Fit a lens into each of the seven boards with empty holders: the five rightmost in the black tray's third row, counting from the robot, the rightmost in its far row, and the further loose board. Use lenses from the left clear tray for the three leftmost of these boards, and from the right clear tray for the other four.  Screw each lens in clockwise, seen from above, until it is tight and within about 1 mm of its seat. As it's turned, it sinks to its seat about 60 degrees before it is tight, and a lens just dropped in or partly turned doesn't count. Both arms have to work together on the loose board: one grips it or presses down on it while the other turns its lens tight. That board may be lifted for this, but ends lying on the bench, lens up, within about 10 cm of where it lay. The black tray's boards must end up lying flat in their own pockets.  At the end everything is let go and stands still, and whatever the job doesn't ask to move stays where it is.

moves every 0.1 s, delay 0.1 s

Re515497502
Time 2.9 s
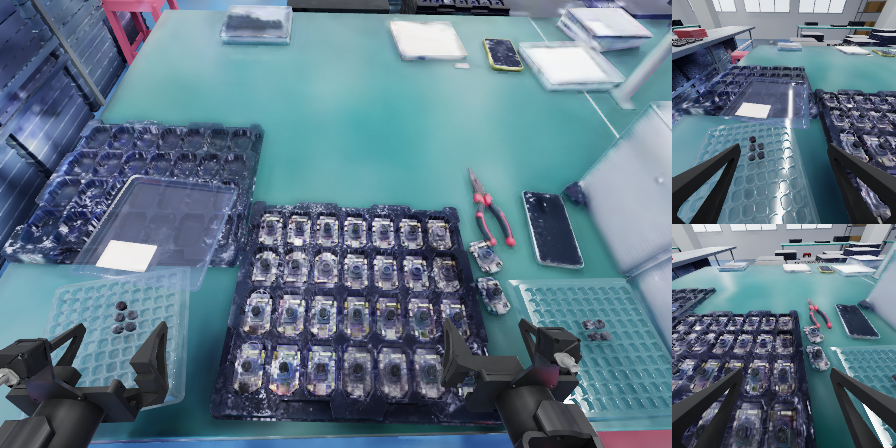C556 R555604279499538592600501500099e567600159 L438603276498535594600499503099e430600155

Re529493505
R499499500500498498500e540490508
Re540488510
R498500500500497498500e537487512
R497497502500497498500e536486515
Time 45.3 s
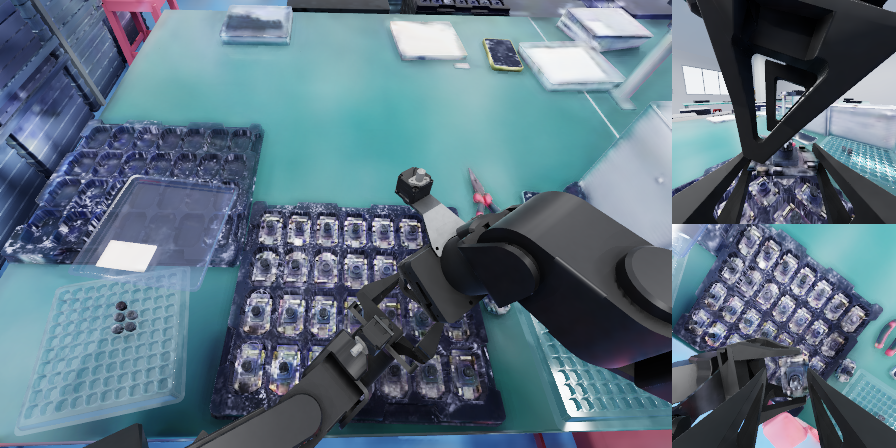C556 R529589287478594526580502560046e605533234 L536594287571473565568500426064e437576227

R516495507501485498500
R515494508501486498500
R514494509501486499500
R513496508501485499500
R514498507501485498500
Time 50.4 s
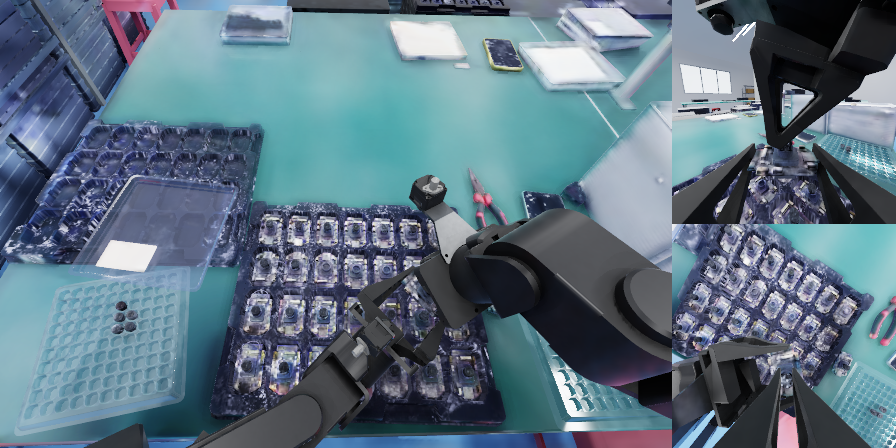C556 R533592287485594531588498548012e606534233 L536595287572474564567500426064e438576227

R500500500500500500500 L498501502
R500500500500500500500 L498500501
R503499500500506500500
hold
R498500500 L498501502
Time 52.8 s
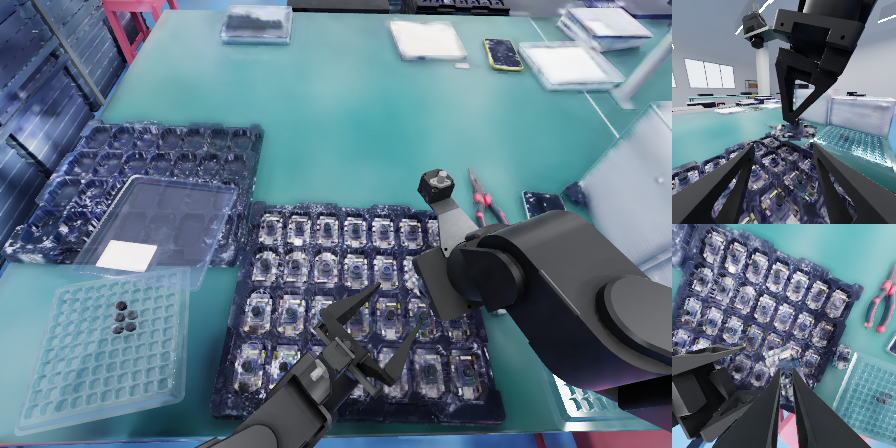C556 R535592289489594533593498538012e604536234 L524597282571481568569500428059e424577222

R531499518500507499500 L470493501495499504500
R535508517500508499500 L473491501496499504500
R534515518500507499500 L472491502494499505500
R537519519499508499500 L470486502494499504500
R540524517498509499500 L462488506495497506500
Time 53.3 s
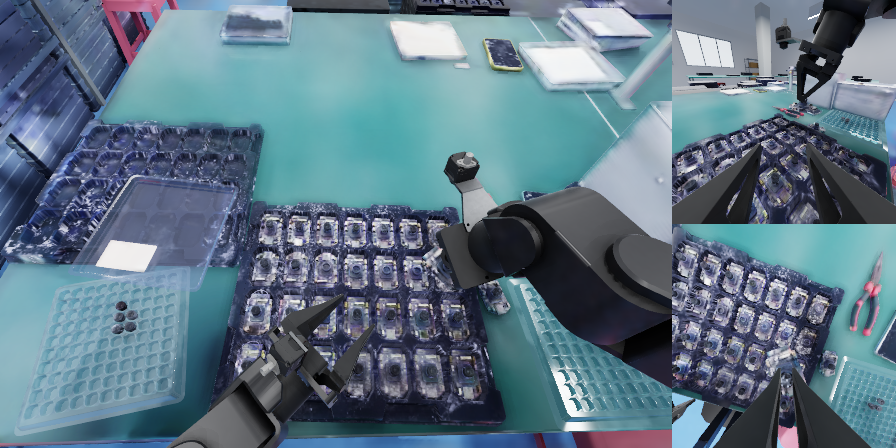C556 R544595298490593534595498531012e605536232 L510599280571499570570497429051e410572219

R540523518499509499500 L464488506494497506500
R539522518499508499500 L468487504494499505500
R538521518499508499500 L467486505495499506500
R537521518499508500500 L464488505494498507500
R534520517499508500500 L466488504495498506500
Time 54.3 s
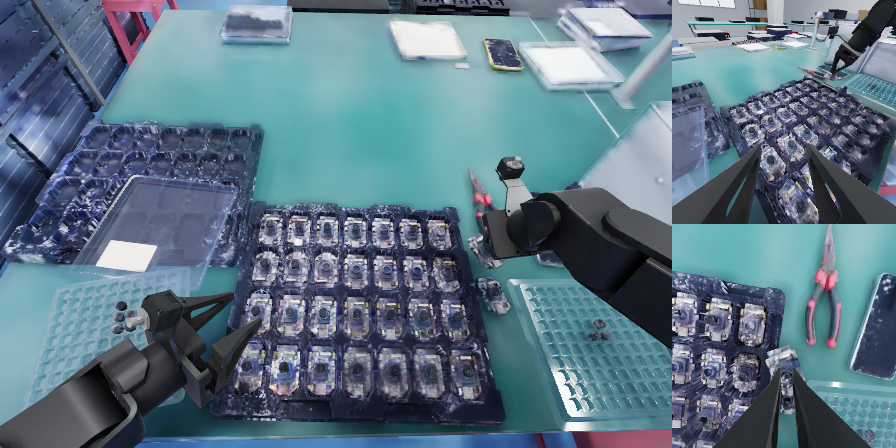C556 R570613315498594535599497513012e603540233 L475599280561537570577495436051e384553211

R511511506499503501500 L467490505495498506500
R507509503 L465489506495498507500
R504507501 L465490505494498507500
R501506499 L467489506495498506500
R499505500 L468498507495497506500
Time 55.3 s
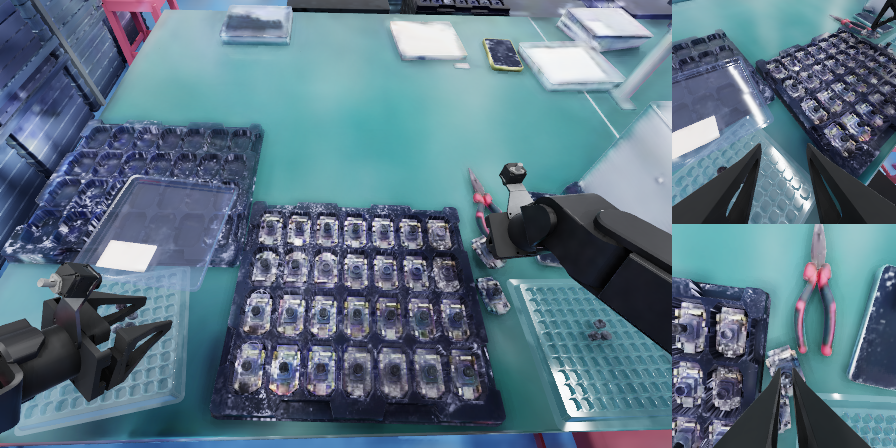C556 R574618317499594535599497510012e600542234 L446604280546565560581496441051e372538205

L460514508493497508500
L468508509497496506500
L471507509497496505500
L475508505496498505500
L471508507496497506500
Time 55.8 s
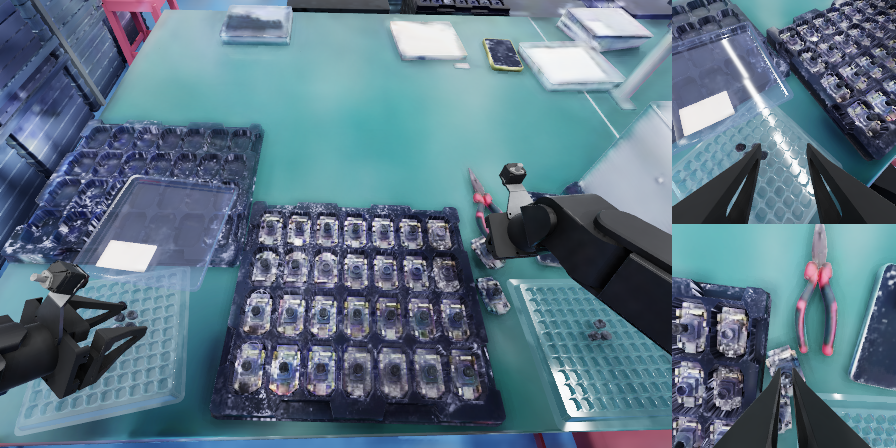C556 R574618317499594534599498510012e600542234 L434611280539575553582497443051e371536204

L475504507498497505500
L480503507499497503500
L484503506499498503500
L484504506498498503500
L486502506
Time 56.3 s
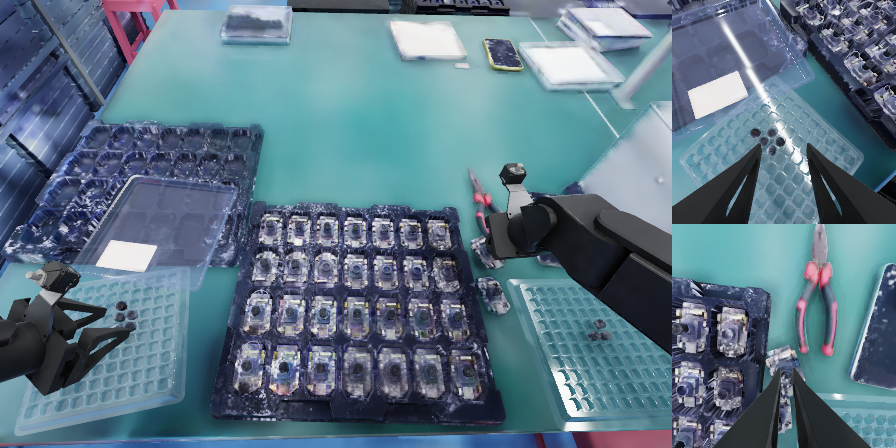C556 R574618317499594534599498510012e600542234 L426615280534580549583499445051e371535204

L489500507500498502500
L492501506
L496503505
L496502506
L497502504
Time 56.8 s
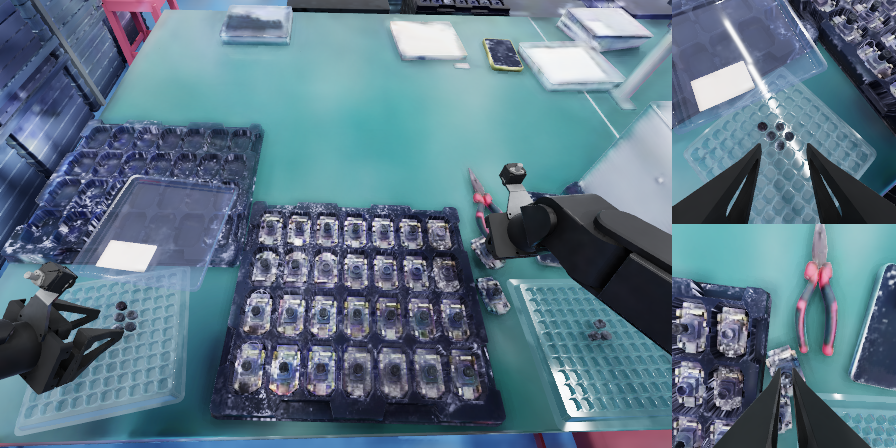C556 R574618317498594534599498510012e600542234 L423617280531582548584500446051e371535204

L499502504
L500502504
L500500504
L501499504
L501499503
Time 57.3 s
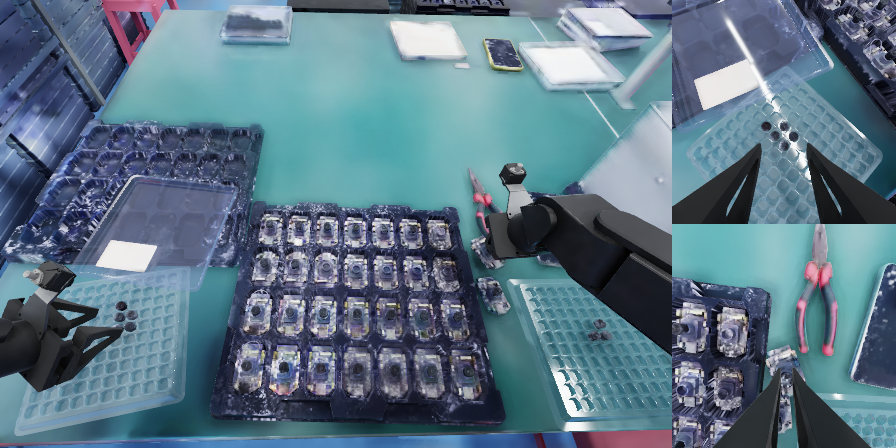C556 R574618317498594534599498510012e600542234 L422618281531582549585500447051e371535204

L501499503
L501500502
hold
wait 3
R501502500 L500502499500500500483
R501503500 L500504498500500500483
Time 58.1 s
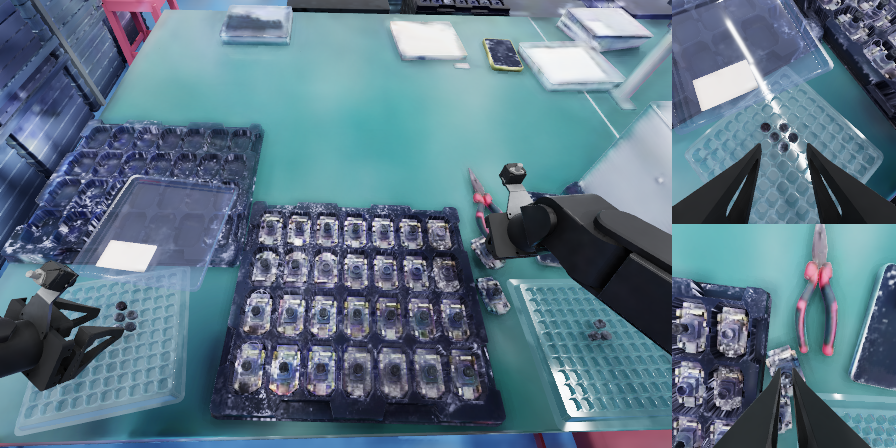C556 R574618317498594534599498510012e600542234 L422618281531582549584500446048e371536205

R501504500 L500505498500500500491
R499505500 L500506499
R498504501 L500508498
R496505501 L500509498
R495504501 L500510497
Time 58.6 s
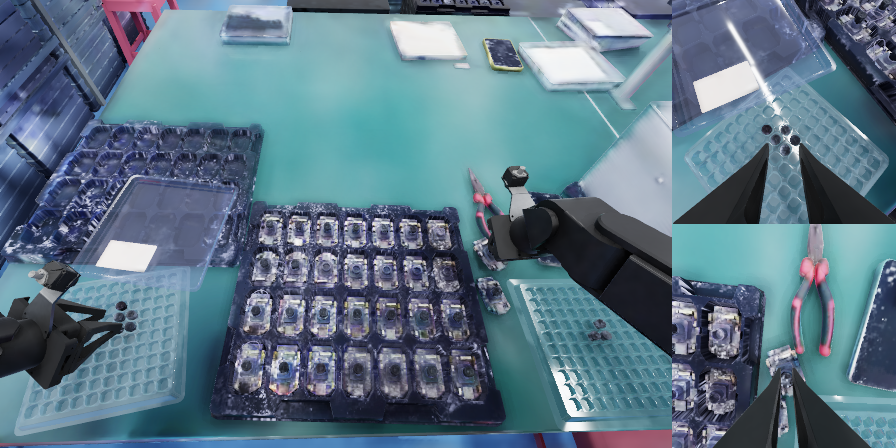C556 R575620317499594535600498509012e600543234 L422619282531581550585501447034e372536205

R495505500 L500509497
R495505500 L500509498
R495505500 L499509500
R494503501500505500500 L499507500
R494501501500511500500 L499505498
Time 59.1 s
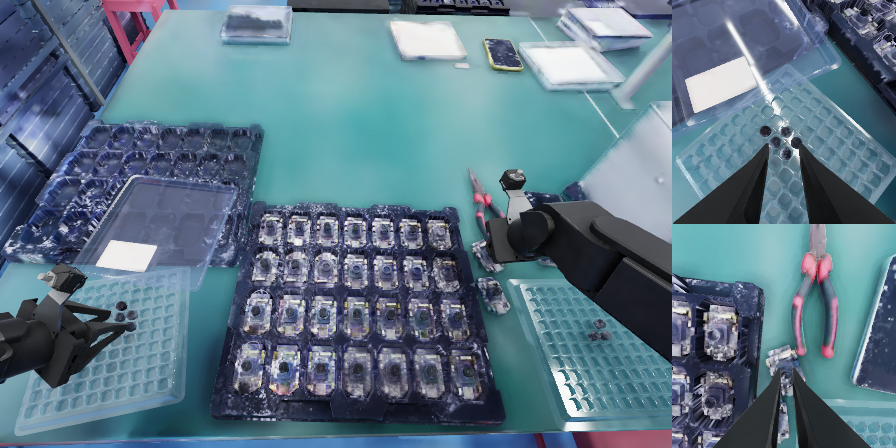C556 R576622317500594534600497508012e599543234 L422622282531581550585501447034e373538206

R490501500500507501500 L499503497
R491500500 L500503497
R492500500 L500503497
R492500500 L500503497
R492500500 L500502497
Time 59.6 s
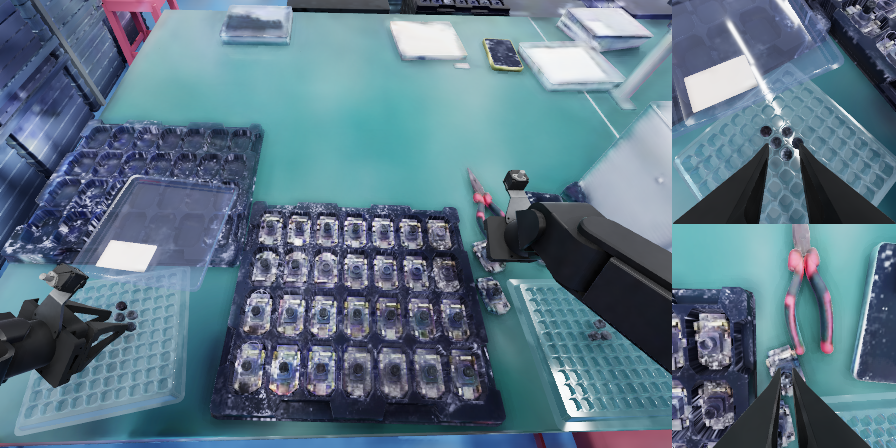C556 R576622317504594534600497499012e598544235 L422623282531581550585501447034e373538206

R492500500
R493500500
R495500500
R497500500
hold
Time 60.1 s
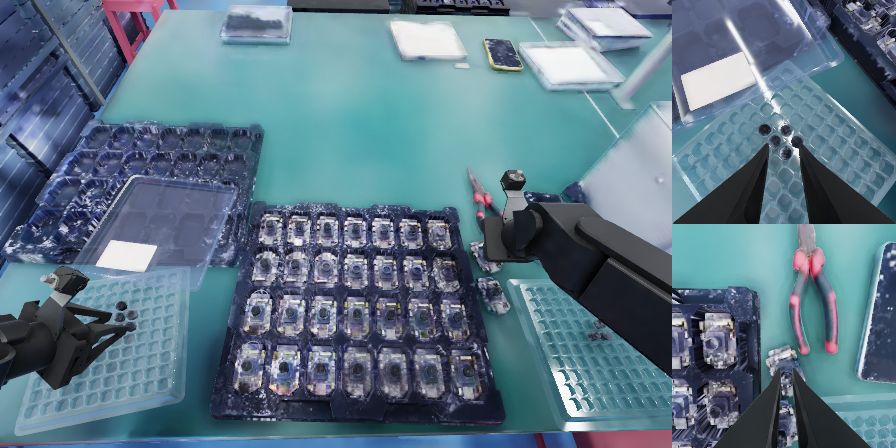C556 R574622317503594535600497499012e598545235 L422623282531581549585500447034e373538206

hold
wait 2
L500500500500500500495
L500500500500500500495
L500500500500500500490
L499500500500500500490
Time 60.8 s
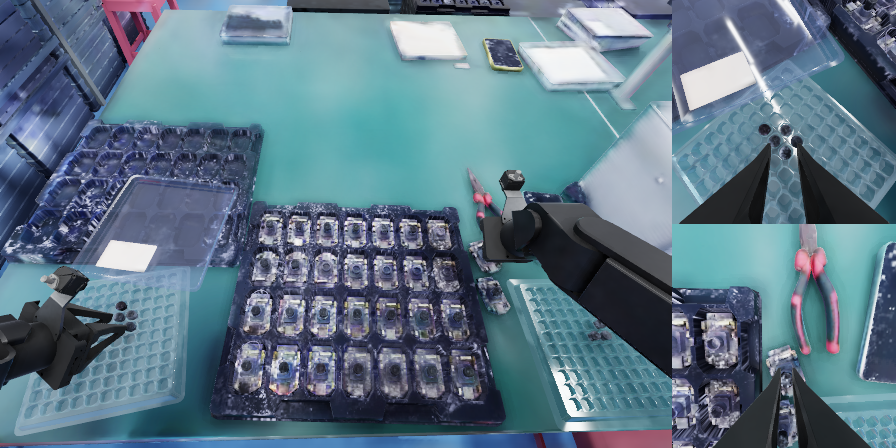C556 R574622317503594535600498499012e597545235 L422623282531581549585500447028e373538206

L500500500500500500490
L500500500500500500490
L500500500500501500491
L500500500500500500493
L499500501500500500494
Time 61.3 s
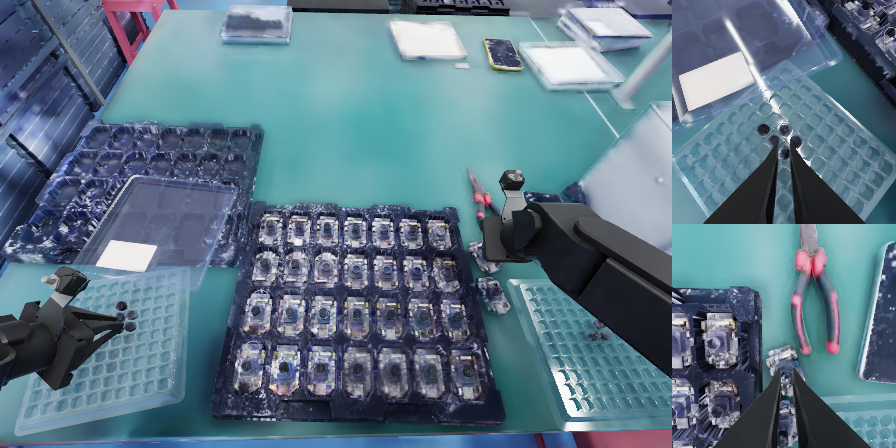C556 R574622317503594535600498499012e597545235 L422623282531581549584500446012e373538206

L500500500500500499495
L500500501500500500495
L499500501500500500505
hold
hold
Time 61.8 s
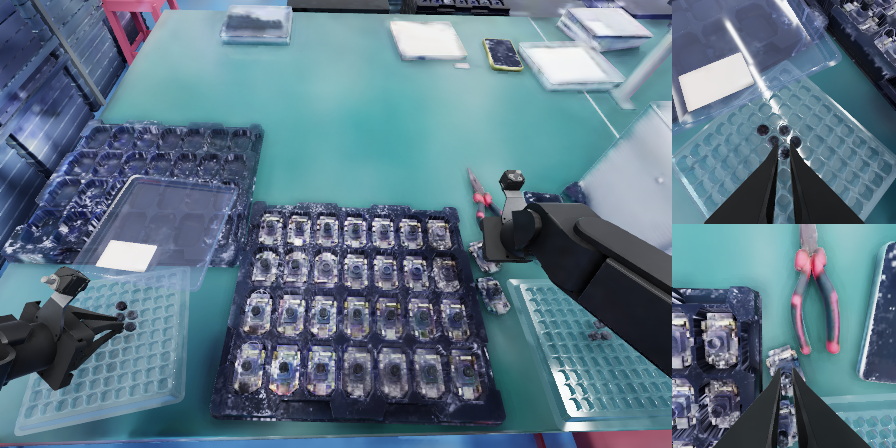C556 R574622317503594535600498499012e597545235 L423623282532581549584500446012e373538206

hold
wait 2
R501498501500500500536 L499498501
R502496501500500500536 L499497502
R503494501500500500525 L499495503
R504493501500500500506 L499494503
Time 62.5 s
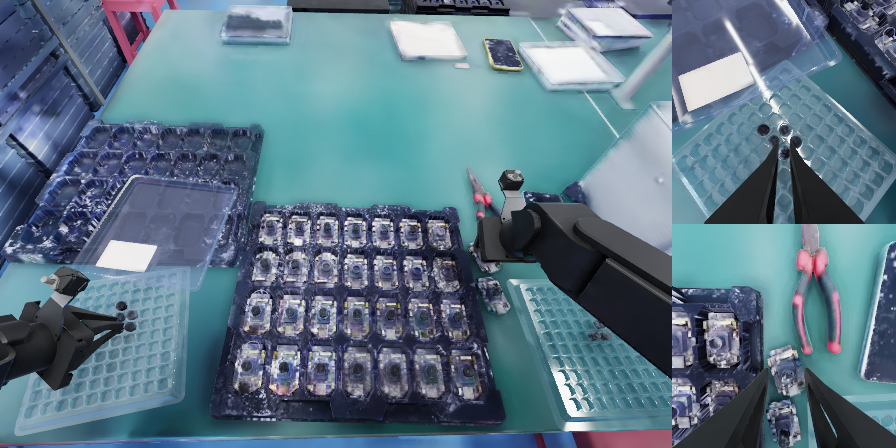C556 R573622317502594534600498499043e597545235 L422623282532581549584500446012e373538206

R506491502 L499492504
R508490503 L498490506
R508488503 L498485507
R509485504 L496482508
R510480505 L507476509
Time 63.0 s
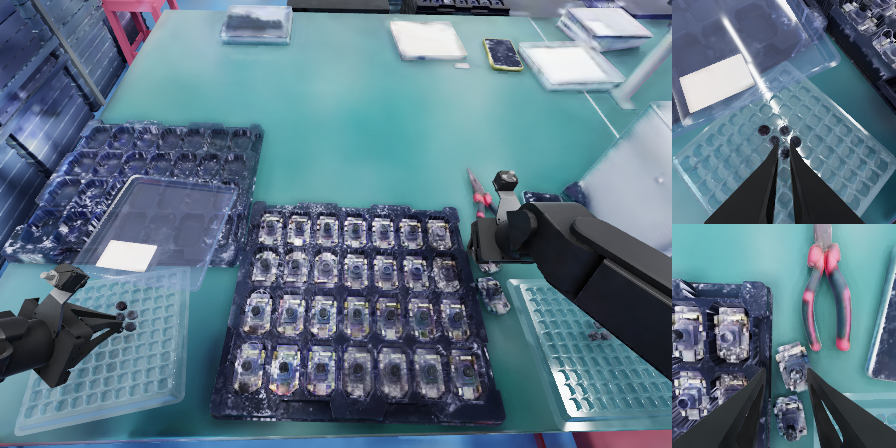C556 R571622316500594533600499502046e598545235 L422622282531582547584500445012e373537207

R513476506502502498500 L519473509501499500500
R521474501503502498506 L536471509502500498500
R525474497502501499506 L544472508502501497500
R529476492 L550474508502502497500
R524481498502502498500 L538480505502503497500
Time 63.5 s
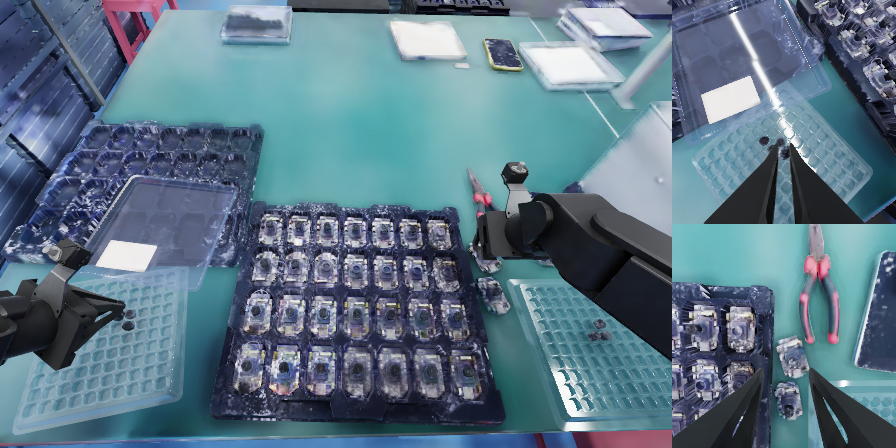C556 R572615314500595533600499502051e602542233 L428614286526583548587502450012e374536209

R525486494502501499500 L536486506502502497500
R528490488 L536492507
R540492481 L548492509501500498500
R535497484501502498500 L542491506502502497500
R531499482 L539490505502503497500
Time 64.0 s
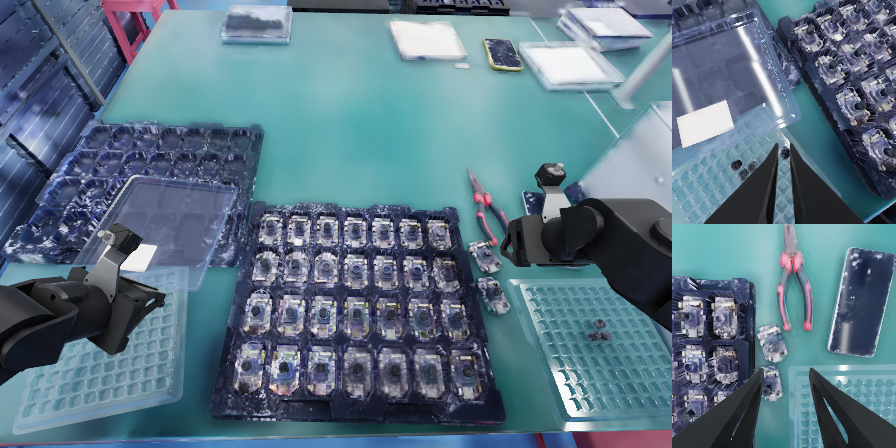C556 R581612309500594534600499501051e610539227 L443612289527583549588500452012e380540216

R530496480 L534492507502500499500
R539495475500501499500 L541492510502499499500
R537496482 L539492506501502498500
R533496484 L535492506
R530495481501500500500 L530493509501499500500
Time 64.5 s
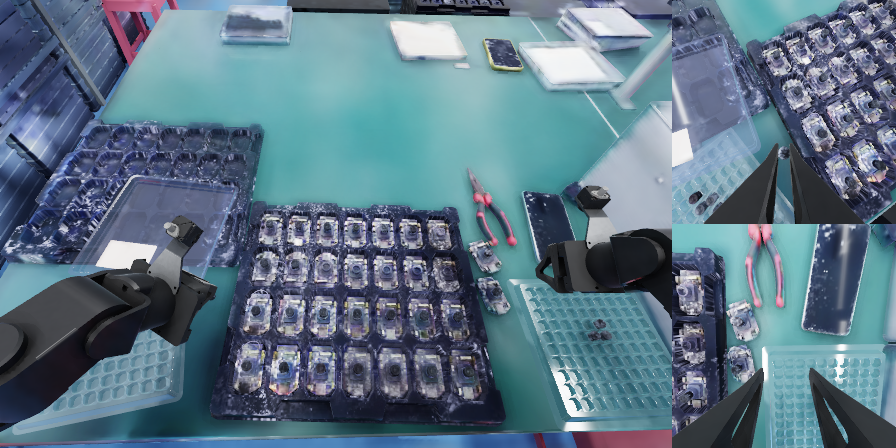C556 R592612300500594533600499502051e619537218 L459611292528582549588499452012e390545224

R537496474 L538494511502498500500
R538496480500503498500 L536495506
R531500484 L533496505
R525504486501500499500 L528497509500499500495
R530510479 L535496512501498500495
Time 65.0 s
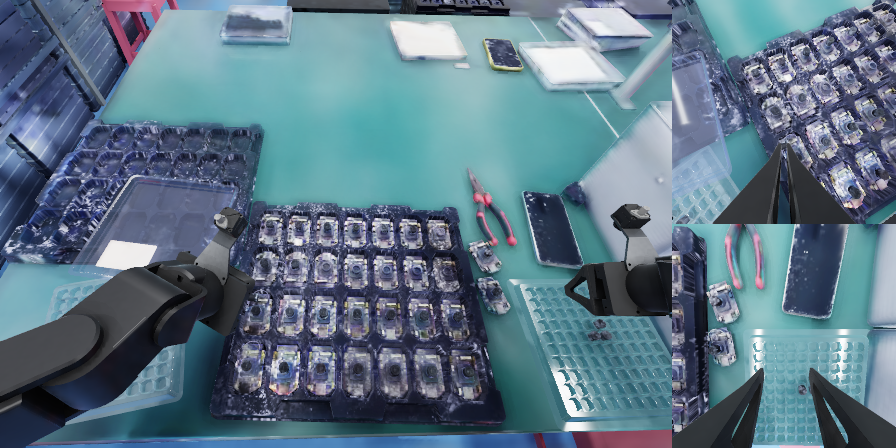C556 R600613293498594534600501504051e625534211 L472610295527582551589499455003e399548230

R500500500500500500500 L500500500500500500500
R500500500 L500500500500500500500
R495497506502498501500 L484501504500496502500
R507497500 L503499503
R510497500 L512497497
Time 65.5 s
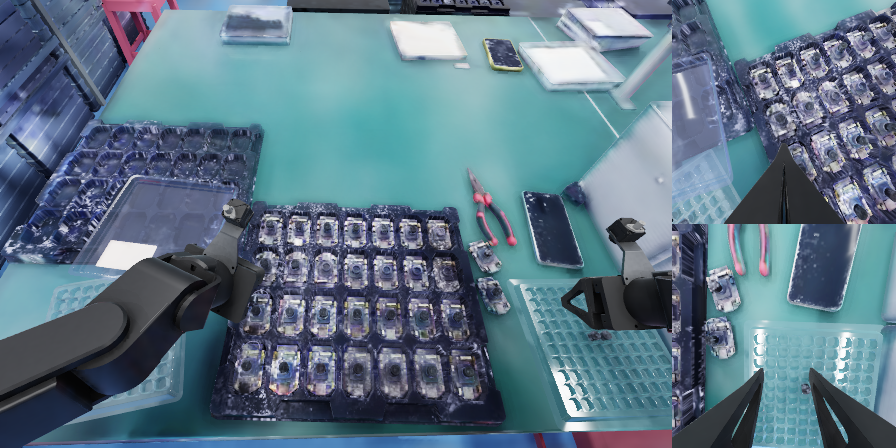C556 R600616290495594534600503507051e625535209 L473611298523582552591501458000e402549232

R511497500 L508497498
R510497500 L505497498
R511497500 L505497498
R508497500 L505498498499504501532
R508498500 L505498497499507502532
R507498500 L502497500499511504524
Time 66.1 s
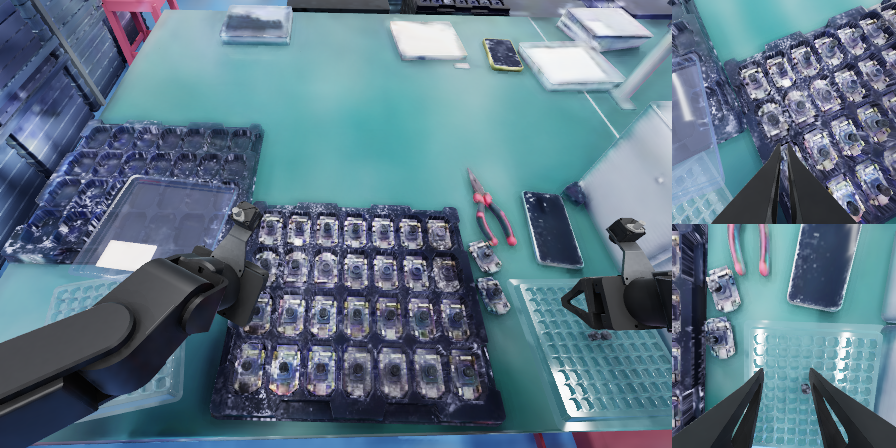C556 R600615290495594534600503507051e625535209 L476611297525583549589500454016e403549233

R506498500 L499496501498514505506
R504499500 L493497504497515507500
R502499501 L491499505497516508500
L488500506497515508500
L488500505497515508500
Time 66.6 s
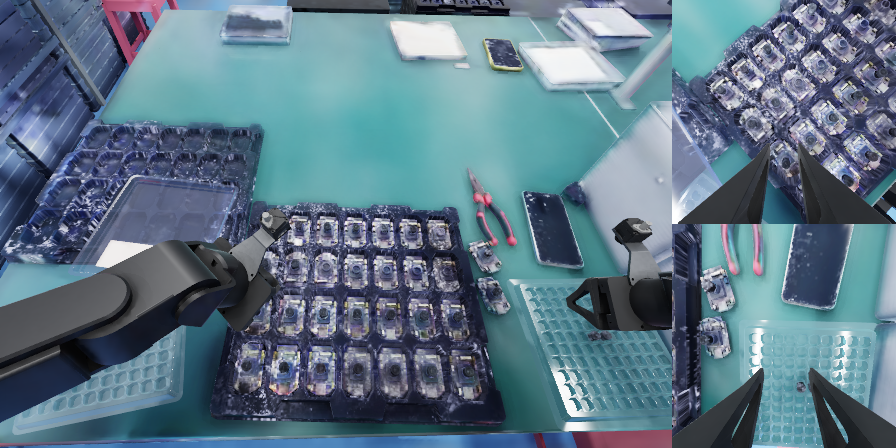C556 R602615290496594534600502506051e626534208 L480610294532588535570503428031e404542236

L490500505497515508500
L492499505497515508500
L493499505497515508500
L497498505497516507500
L497498505497516508500
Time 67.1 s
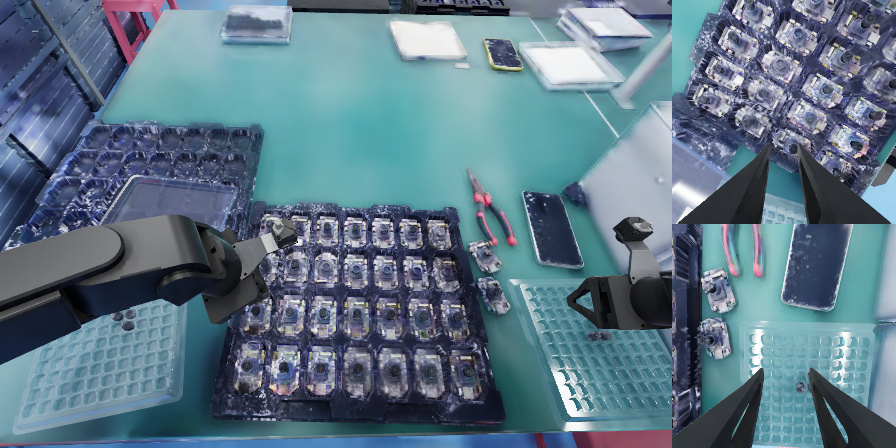C556 R602615290496594534600502506051e626534208 L478611292529594518543504410031e407534241

L495499506498516508500
L496499506498516507500
L495499506497516508500
L496498507498514507500
L497497508499512506500
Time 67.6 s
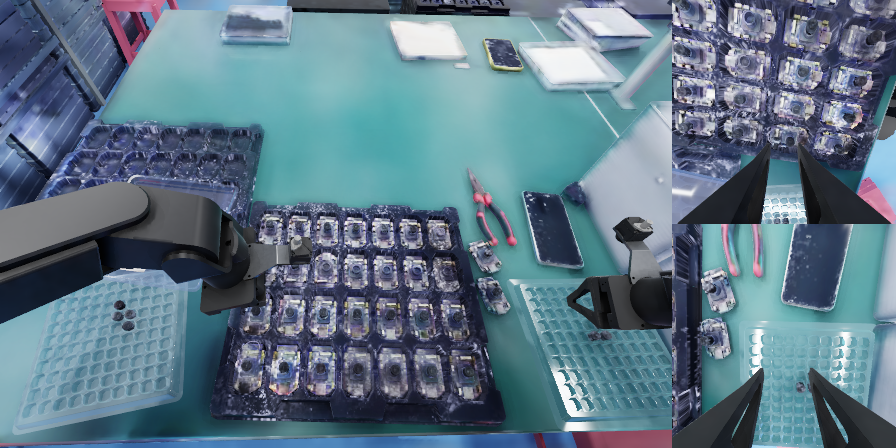C556 R602615290496594534600502506051e626534208 L478611290521598502511500401031e415529246

L496501506499509505500
L496505507500506504500
L497504506500503502500
L497503505
L497503505
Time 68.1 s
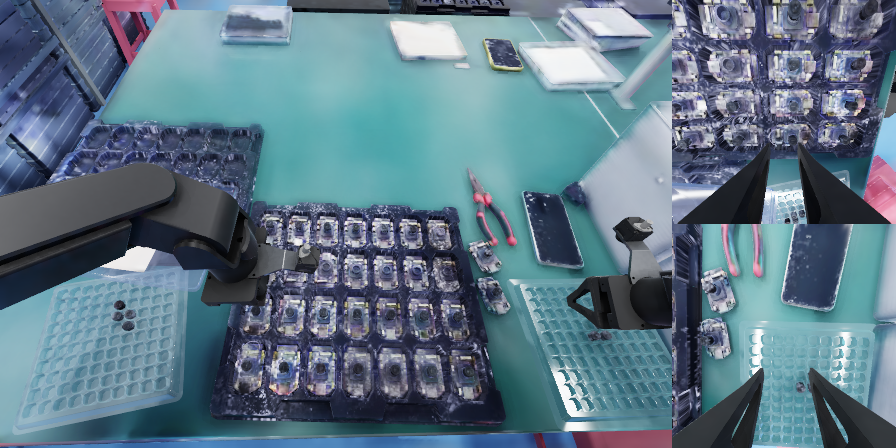C556 R602615290496594534600502506051e626534208 L477613290516599497497497400031e422527249

L498503504
L498503502
L499502502
L499501502
L499501502
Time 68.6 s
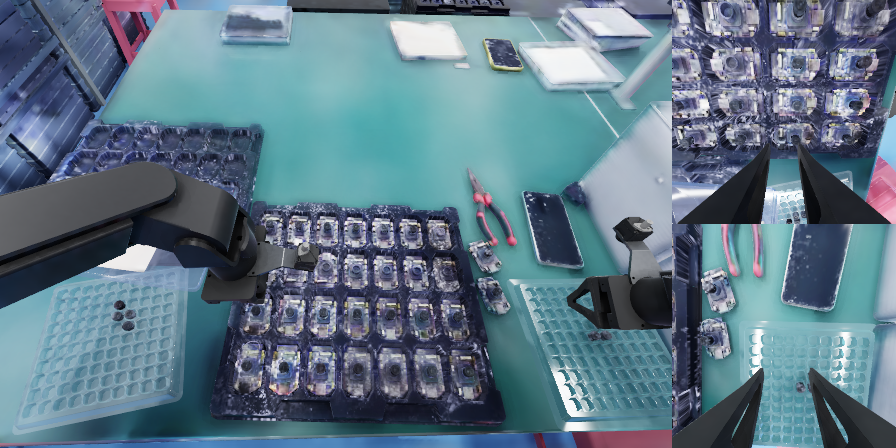C556 R602615290496594534600502506051e626534208 L477613291516599498497498400031e422527249

L499501502
L498501502
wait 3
L497502500501500506495
L495505501502501511495
L497506499502502512490
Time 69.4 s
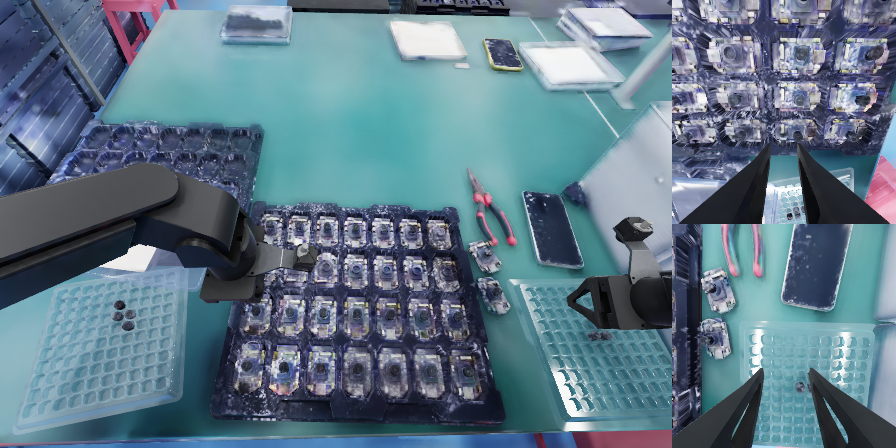C556 R602615290496594534600502506051e626534208 L475615292510600498498498400028e423527249

L499505500502502511492
L498502501501501507495
L498502502
L498503503
L498505502
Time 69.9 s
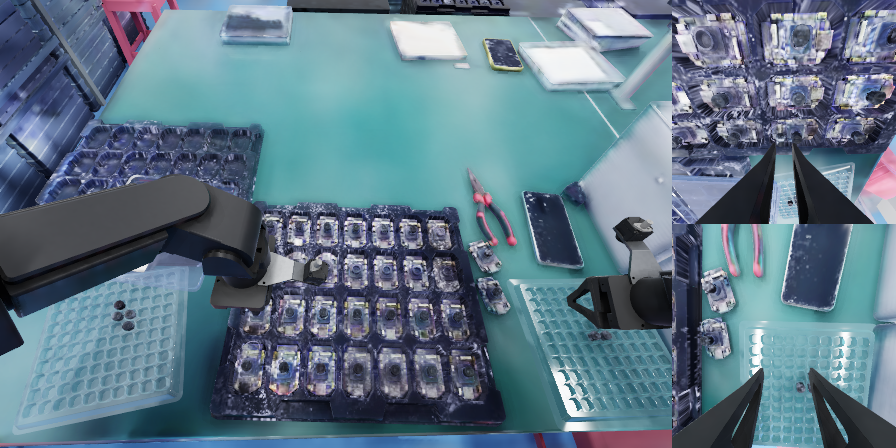C556 R602615290496594534600502506051e626534208 L474617291497600499496499400018e428528250

L500506501
L501504500
L500503498
L499503497
L499503497
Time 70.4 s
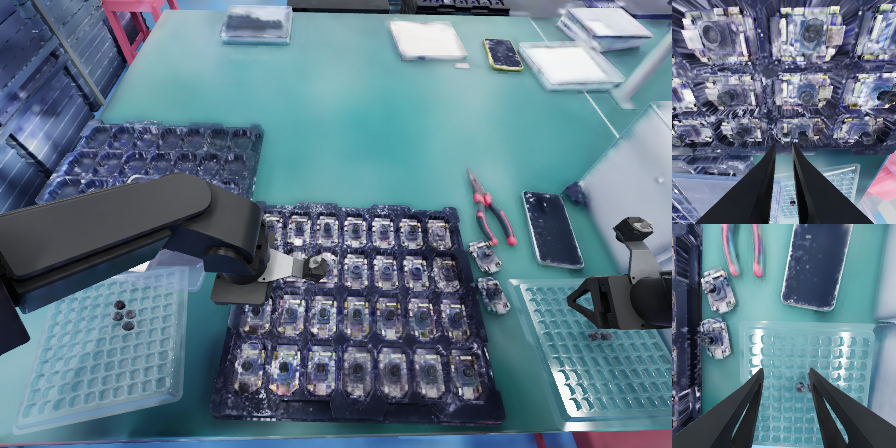C556 R602615290496594534600502506051e626534208 L474618293497600501496501400018e429528251

L499503497
L499503497
L499502498
L500501498
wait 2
L500502499
L500504499
L499505499
L499505500
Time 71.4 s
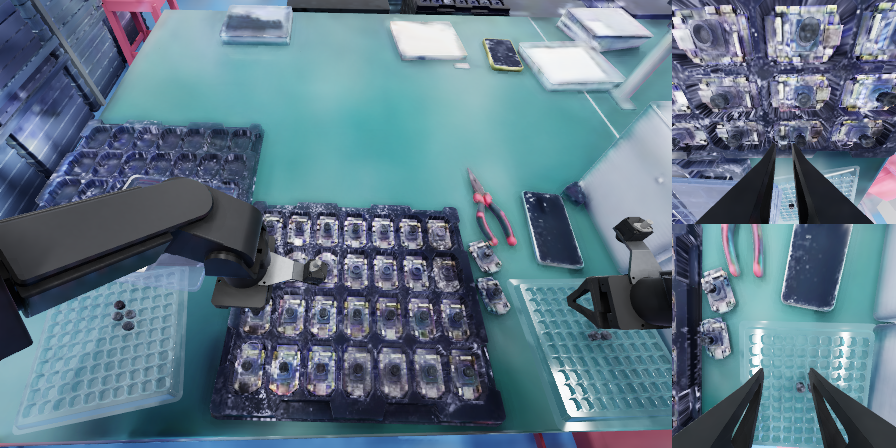C556 R602615290496594534600502506051e626534208 L474619292497600500496500400018e429528250

L498504501
L499504502
L500505501
L500505501
L500507500
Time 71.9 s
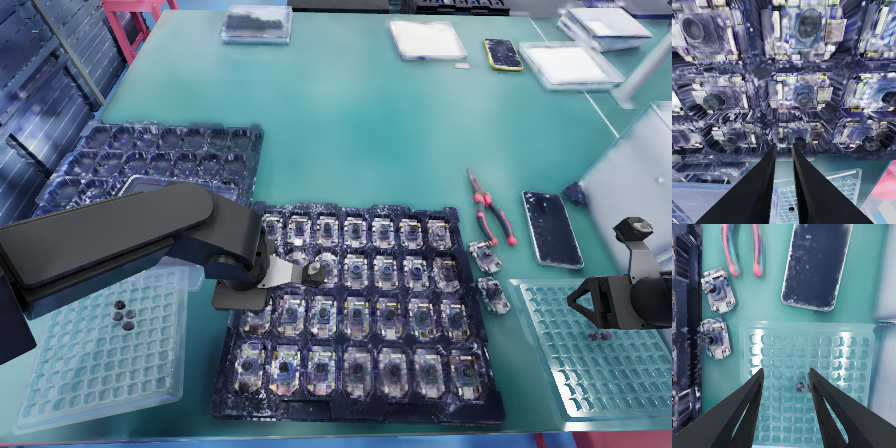C556 R602615290496594534600502506051e626534208 L474620292497600500496500400018e429529250

L500508500
L499510500
L499511500
L499511499
L498511497
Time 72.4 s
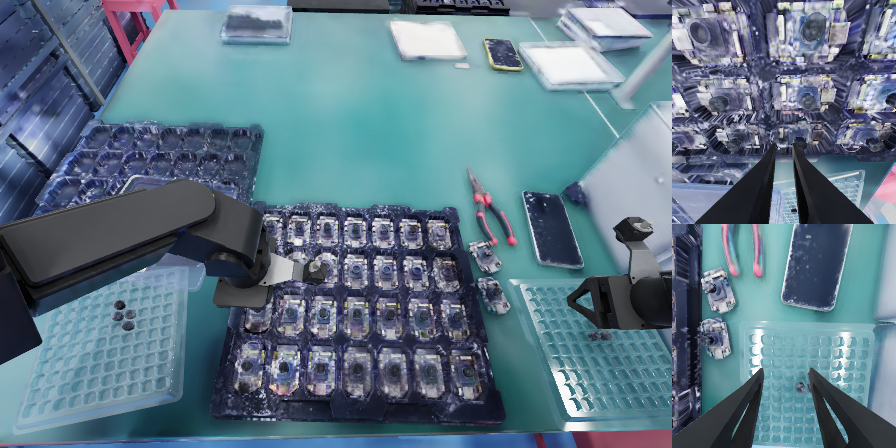C556 R602615290496594534600502506051e626534208 L474621293498600500495500400019e430529250

L498511497
L498511497
L498511497
L498511497
L498511497
L498511497
L498509497
L498507498
L498505498
L498503499
L499501499
L498500500
L499498501
L499496501
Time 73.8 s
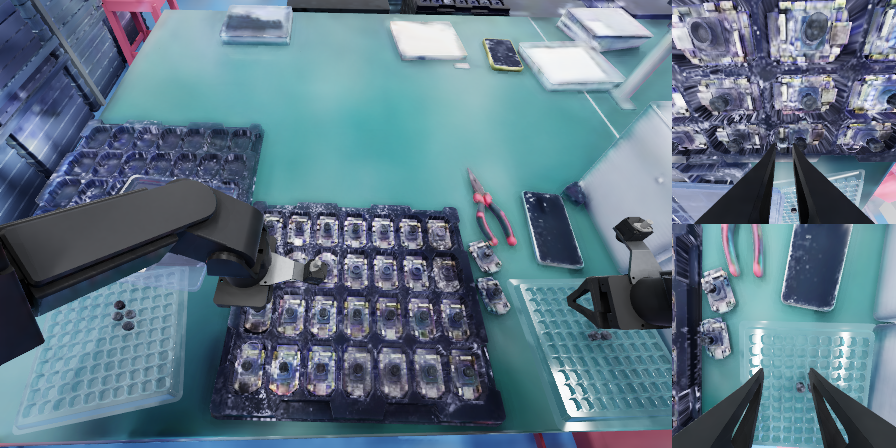C556 R602615290496594534600502506051e626534208 L474621293497600500495500400019e430529251

L499496502
L499497502
L500497502
L500497502
L500497502
L500496502
L501498501
L500498501
L500498501
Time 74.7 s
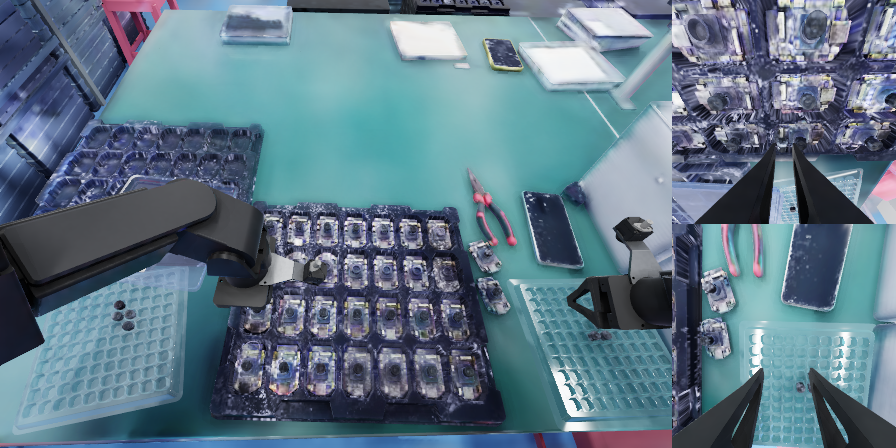C556 R602615290496594534600502506051e626534208 L474620293497600500496500400019e430529251

hold
hold
L500498501
L500499501
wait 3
L500500502
L499500503
L498500503
L498500503
L498501503
L498503502
L499504502
L500505501
